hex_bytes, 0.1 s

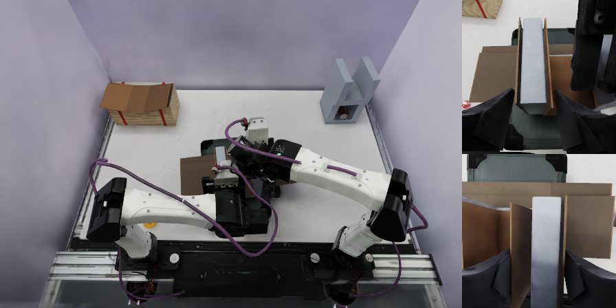R 51 742 439, -9 71 70, 99 1 12, 59. L -37 737 376, -8 28 96, 100 0 9, 58. Camera 949, -2 84 54, 100 2 0

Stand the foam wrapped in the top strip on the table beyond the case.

7FE7F87FF8018087FA5D47FF8077FF8008008005E6
